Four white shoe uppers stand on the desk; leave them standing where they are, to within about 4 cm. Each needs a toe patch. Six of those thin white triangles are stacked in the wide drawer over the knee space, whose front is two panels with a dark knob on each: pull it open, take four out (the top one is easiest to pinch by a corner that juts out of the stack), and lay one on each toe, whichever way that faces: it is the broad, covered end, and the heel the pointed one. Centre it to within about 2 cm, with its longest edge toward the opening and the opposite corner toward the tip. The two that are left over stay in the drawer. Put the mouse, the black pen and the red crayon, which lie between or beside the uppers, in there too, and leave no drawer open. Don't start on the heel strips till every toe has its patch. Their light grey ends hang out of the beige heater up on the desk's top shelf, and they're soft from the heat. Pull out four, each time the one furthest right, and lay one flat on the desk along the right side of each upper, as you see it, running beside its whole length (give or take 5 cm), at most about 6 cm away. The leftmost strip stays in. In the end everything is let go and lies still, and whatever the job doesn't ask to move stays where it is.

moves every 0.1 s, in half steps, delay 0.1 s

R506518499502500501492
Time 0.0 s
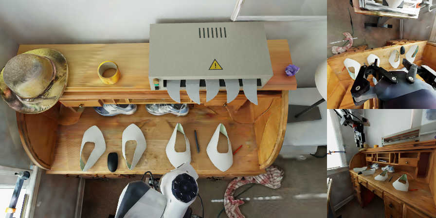C570 R493739254482598505403482515089e450655145

R511536498503500502492
R518562499508498503493
R526582499511498506500
R527592498512496507500
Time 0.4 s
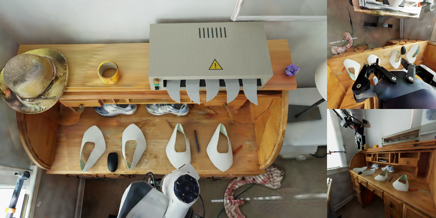C570 R495744254482598506403481515081e450655146

R527596498514496508500
R526594499515496506500
R524592501515496506500
R523592502515498506489
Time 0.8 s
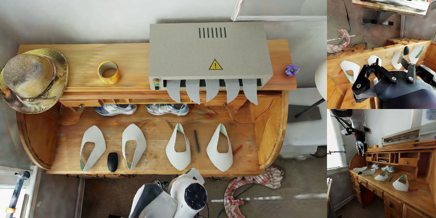C570 R500758253479597511403477513081e453654150

R522592504515498506489
R522592504515496506491
R522594504514496505500
R525594504514496505500
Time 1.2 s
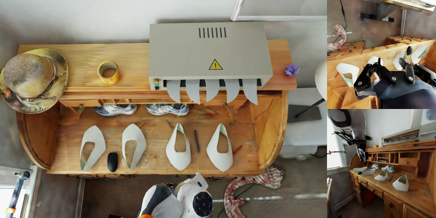C570 R503771252475595517404473511070e457653156

R528594503512496504500
R530594503512496504500
R533596502512496504500
R534598501510496503500
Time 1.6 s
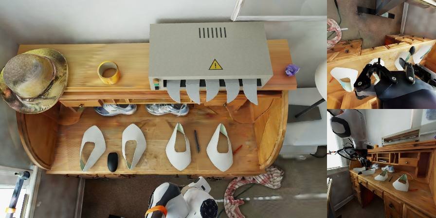C570 R506784252471593523405469508070e462652166

R539598502510496500500
R543598502508496499490
R546598505507496498490
R544602505507496498491
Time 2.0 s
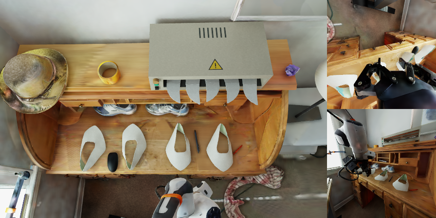C570 R509797252468590530407464506065e465653184

R538602506506494499500
R533604510507496500500
R529604512508496503500
R525604514511498506500
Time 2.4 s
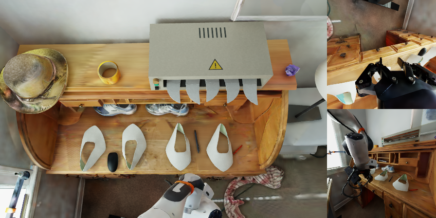C570 R512811252467588533407464504060e466660205

R520602517512498504500
R516602522514500505500
R511600526514502505500
R508594526514502505500
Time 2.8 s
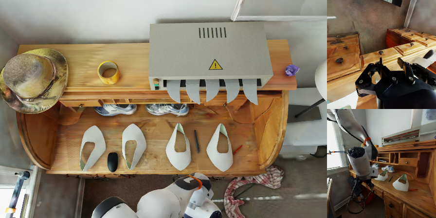C570 R513826254465586538408462503060e471671221

R506582525514502505500
R508568523512502504500
R508544519510502503500
R508534519510502500500
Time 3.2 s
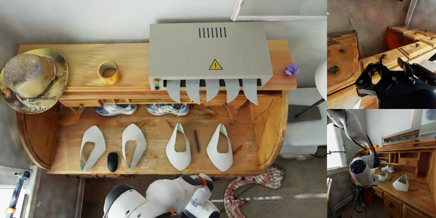C570 R513838256463583541409459503060e476681229

R507526518510502500500
R505522516510502500500
R505522514509500502500
R505520514509500502500
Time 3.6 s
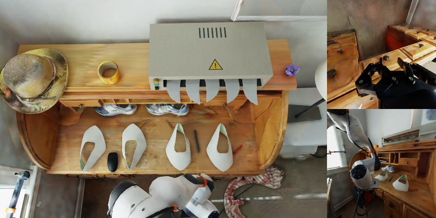C570 R513842257464583543409459502060e478686232

R505520514509502502500
R505518514509502502500
R504518511509502502500
R504512511507502500500
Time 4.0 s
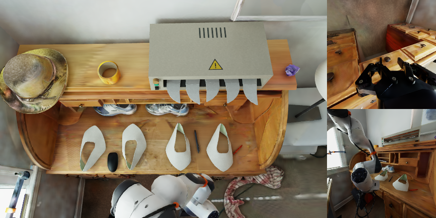C570 R513846258463582544409458502060e479688233

R506506509507502500500
R504500508508500499500
R504496508508500499500
R504496508507500500500
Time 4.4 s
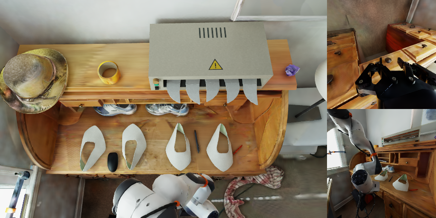C570 R513847259463581545409458502060e480690234

R504496508507502500500
R504496505
R503498502
hold
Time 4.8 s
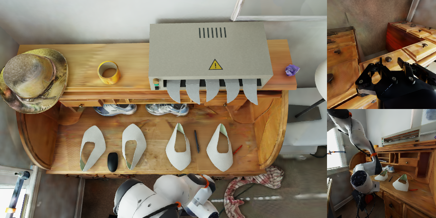C570 R514847259463580547410457501060e481690234

hold
hold
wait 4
R490516517498500499495
R478536536498500499495
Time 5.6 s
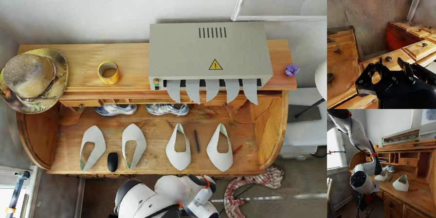C570 R514847260463580548410457501060e481690234

R475546546
R478554546
R490546527494498498500
R499532512492498497500
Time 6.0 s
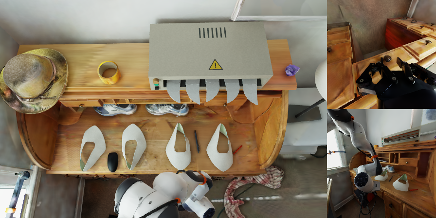C570 R509850267462578550410456500055e481693235

R506522499492500497500
R508514496494500495500
R506510495494502495460
R505510494494502498460
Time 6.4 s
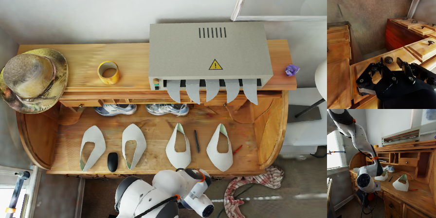C570 R509853268462578549410457500054e481696237

R502508494494500498460
R500506497496500499460
R498504499497500500468
R498504499497500500469
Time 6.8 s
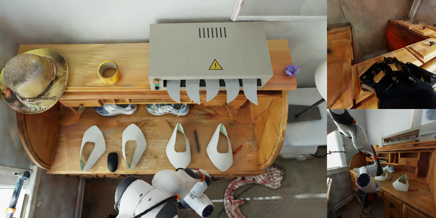C570 R510853268463579548409458500031e481696237

R498504499497500500469
R498504499497500500469
R498504499
R498504499
R498504499
R498504499
R497504480493498500490
R498504463490496500490
R496502435484494501490
R497502408480492500490
R496502382476490499490
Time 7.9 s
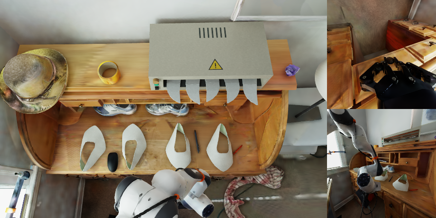C570 R510853267463580547409458500031e480695237

R497502368473490500490
R496502362473490500490
R497500360470488500490
R496500362470488500490
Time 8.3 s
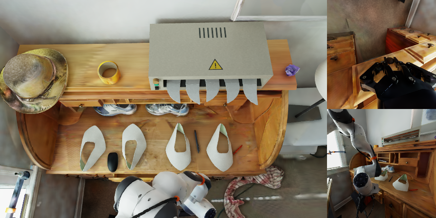C570 R510854254460583538410457500031e480694237

R497500365468488499490
R497498368468488499490
R497498368468488499490
R497498370468488499490
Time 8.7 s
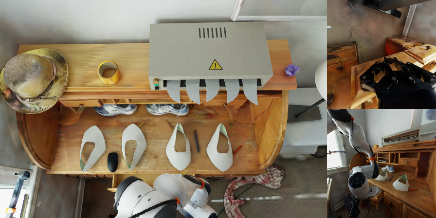C570 R509854240458587527410457500031e480694236

R497498370468488499490
R497498370467488498490
R497498370466488499490
R498498396473490500490
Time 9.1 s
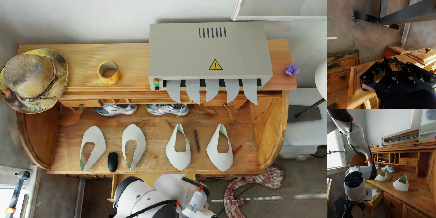C570 R509854226458590514410457500031e480693236

R498496403474490501490
R497496410477492500490
R498496413477492500490
R499496422480492500490
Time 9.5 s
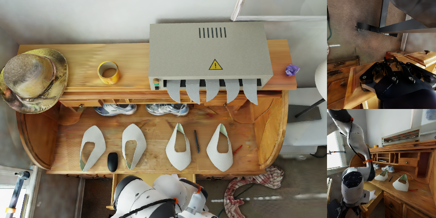C570 R509854217458590505409458500031e479694237

R498496426483494500490
R498496433487496500490
R498496436490498500490
R498496439492498501490
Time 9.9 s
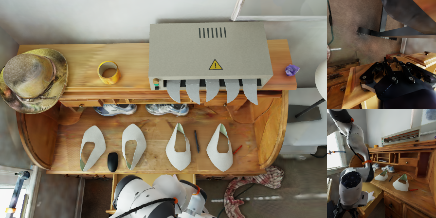C570 R509854212458591500409458500031e479695238

R498496439492498501490
R498496439493498500490
R499496442494498501490
R498496446
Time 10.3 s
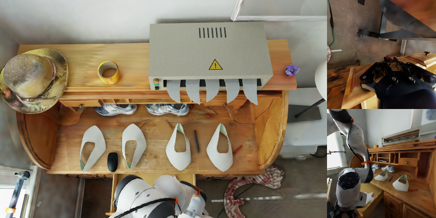C570 R509854209458591499409458501031e479695238

R498496453
R498496459
R499496462
R498496463
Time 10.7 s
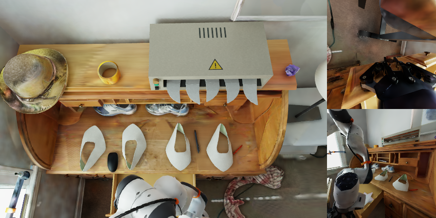C570 R509854207458591499409458501031e479695238

R498496466
R498496473
R499496484
R500496497
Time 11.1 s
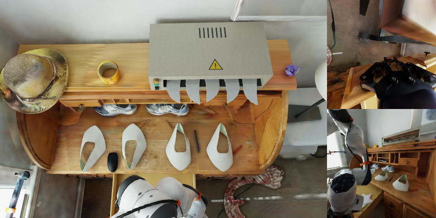C570 R509854202458591497409458501031e481696237

R500496507
R500496510
R500496510
R500496510
R500496510
R500496510
R500496510
R500496510
R500496510
R500496510
R498496509
R498496509502500501514
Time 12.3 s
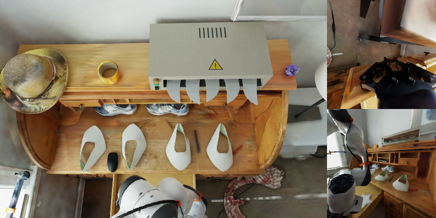C570 R509854201458591496409458501031e481696237

R498496509
R500490507500500500526
R502486507501504498520
R509446494504508495511
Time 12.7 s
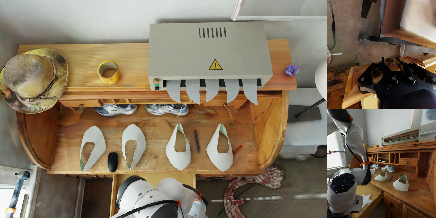C570 R510853201457590495410457500050e480694236

R516408482504510491500
R514380481505518486514
R506366492506528482514
R489394522504540481512
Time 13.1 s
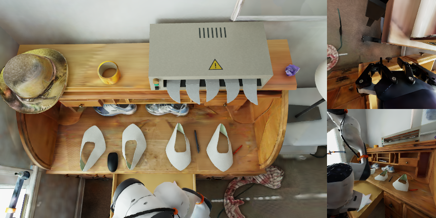C570 R515841198461592496408462503063e477686232

R475426546501546478500
R470458560497550478500
R472474561491550478500
R479482562490552477509
